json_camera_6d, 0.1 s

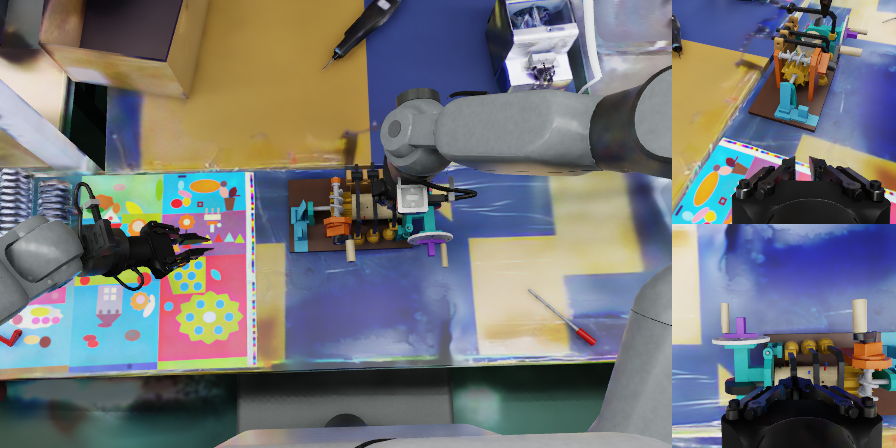R 103 -29 1032, 0 27 96, -100 4 -1, 7. L -224 37 1009, 62 -4 79, 37 90 -24, 17. Camera 1135, 0 -26 -96
{"right": {"position": [0.103, -0.029, 1.032], "rotation": [0.044, 0.963, -0.266, -0.999, 0.042, -0.013], "gripper": 0.007}, "left": {"position": [-0.224, 0.037, 1.009], "rotation": [0.695, -0.438, -0.571, 0.368, 0.898, -0.240], "gripper": 0.017}}

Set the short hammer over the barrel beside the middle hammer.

{"right": {"position": [0.102, -0.029, 1.037], "rotation": [0.036, 0.963, -0.267, -0.999, 0.033, -0.016], "gripper": 0.000}, "left": {"position": [-0.224, 0.037, 1.009], "rotation": [0.694, -0.438, -0.571, 0.368, 0.898, -0.241], "gripper": 0.018}}
